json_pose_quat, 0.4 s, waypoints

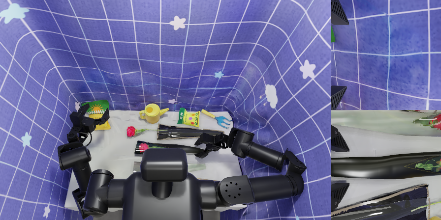R 306 -210 28, 3 50 -86, 100 -6 0, 61. L 484 351 263, 93 -24 -26, -25 -97 -1, 108. Camera -101 -5 1235, 50 -1 -87, 0 -100 1
{"right": {"position": [0.306, -0.210, 0.028], "rotation": [0.178, -0.703, -0.662, -0.191], "gripper": 0.061}, "left": {"position": [0.484, 0.351, 0.263], "rotation": [0.075, 0.787, -0.103, 0.603], "gripper": 0.108}}

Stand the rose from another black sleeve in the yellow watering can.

{"right": {"position": [0.306, -0.200, 0.013], "rotation": [0.180, -0.703, -0.661, -0.190], "gripper": 0.062}}
